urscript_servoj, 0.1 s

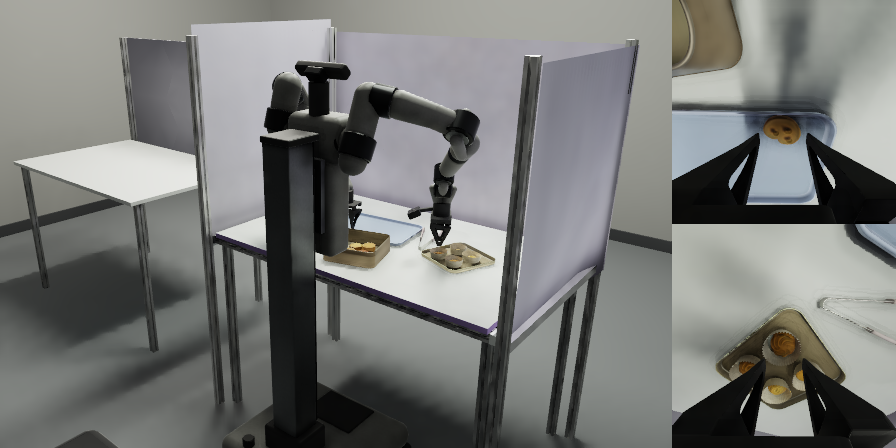R joints -63 59 -92 -106 -15 14 -50, 392 -211 62, -1 1 -100, 87 49 0, 45. L joints -77 37 -113 -87 -38 -20 -32, 377 173 32, 0 0 -100, -13 99 0, 57. Torso joints 640. Base. Camera -1313 -1148 819, 73 59 -34, 63 -78 0
servoj([-1.1020, 1.0250, -1.5974, -1.8433, -0.2648, 0.2417, -0.8781]) # right
rq_move(128) # right
servoj([-1.3376, 0.6391, -1.9650, -1.5158, -0.6644, -0.3501, -0.5553]) # left
rq_move(93) # left
set_torso([0.640])
set_base([0.000, 0.000, 0.0000])

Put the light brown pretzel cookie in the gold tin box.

servoj([-1.1188, 1.0389, -1.5978, -1.8657, -0.2560, 0.2417, -0.8903]) # right
rq_move(126) # right
servoj([-1.3293, 0.6348, -1.9650, -1.5089, -0.6690, -0.3461, -0.5523]) # left
rq_move(89) # left
set_base([0.000, 0.000, 0.0003])
